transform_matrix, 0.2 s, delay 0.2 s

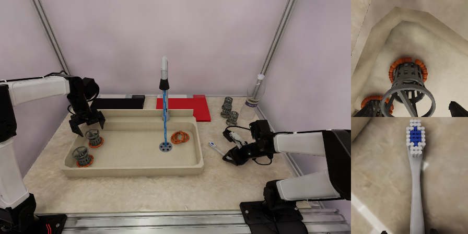R 226 -312 18, 37 50 -78, 59 -77 -22, 33. L 347 284 90, 2 -1 -100, 50 -87 2, 78. Camera -199 -35 638, 75 -7 -66, -7 -100 2
right matrix: 0.716 0.594 0.367 0.226 0.384 -0.774 0.504 -0.312 0.584 -0.220 -0.782 0.018; gripper: 0.033
left matrix: 0.866 0.499 0.025 0.347 0.499 -0.867 -0.011 0.284 0.016 0.022 -1.000 0.090; gripper: 0.078

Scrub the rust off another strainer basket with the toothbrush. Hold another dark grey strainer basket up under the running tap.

right matrix: 0.712 0.595 0.374 0.229 0.386 -0.776 0.499 -0.314 0.587 -0.211 -0.781 0.016; gripper: 0.032
left matrix: 0.866 0.499 0.007 0.342 0.499 -0.866 -0.007 0.285 0.003 0.010 -1.000 0.077
